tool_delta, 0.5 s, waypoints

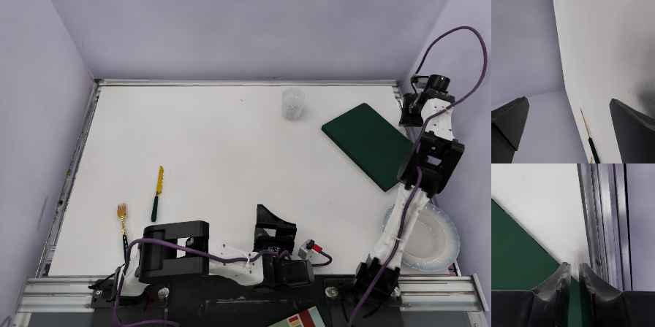R 542 919 716, 9 82 56, 99 1 -16, 7. L 45 884 349, 8 26 96, -5 96 -26, 82. Camera 953, 0 86 51, 100 0 0

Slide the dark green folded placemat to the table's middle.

R498500502500500500499 L501497499503500498501
